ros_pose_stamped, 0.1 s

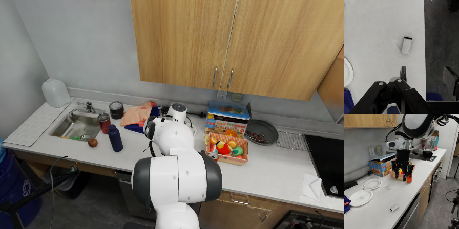R 526 164 220, 2 20 -98, -99 11 0, 56. Camera -143 -23 1122, 72 16 -67, 22 -98 0
pose: {position: {x: 0.5260, y: 0.1643, z: 0.2198}, orientation: {x: -0.662, y: 0.743, z: 0.067, w: 0.072}}
gripper: {position: 0.0555}

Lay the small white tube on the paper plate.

pose: {position: {x: 0.5284, y: 0.1657, z: 0.1796}, orientation: {x: -0.626, y: 0.769, z: 0.072, w: 0.106}}
